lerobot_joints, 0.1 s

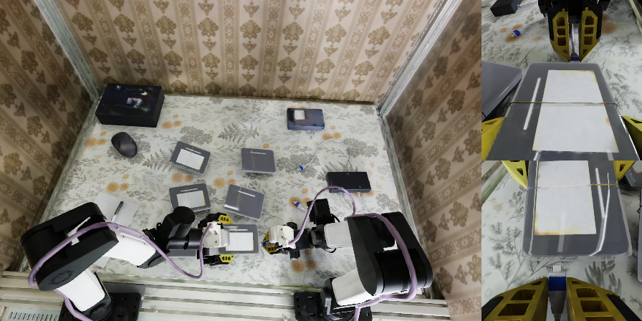R joints 5 89 16 -2 -59 -82, 168 -140 22, 3 86 -50, 99 5 13, 12. L joints -54 100 22 46 26 26, 173 -29 49, 13 -88 -46, -99 -6 -16, 83. Camera -83 -50 884, 53 -1 -85, 0 -100 1
{"right_j1.pos": 5.4, "right_j2.pos": 89.3, "right_j3.pos": 16.2, "right_j4.pos": -2.3, "right_j5.pos": -58.9, "right_j6.pos": -82.4, "right_grip.pos": 13, "left_j1.pos": -54.2, "left_j2.pos": 99.5, "left_j3.pos": 22.3, "left_j4.pos": 46.3, "left_j5.pos": 26.4, "left_j6.pos": 26.3, "left_grip.pos": 90}

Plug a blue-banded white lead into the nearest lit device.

{"right_j1.pos": 6.1, "right_j2.pos": 89.5, "right_j3.pos": 16.4, "right_j4.pos": 1.1, "right_j5.pos": -59.0, "right_j6.pos": -80.9, "right_grip.pos": 0, "left_j1.pos": -54.2, "left_j2.pos": 99.5, "left_j3.pos": 22.3, "left_j4.pos": 46.3, "left_j5.pos": 26.4, "left_j6.pos": 26.3, "left_grip.pos": 46}
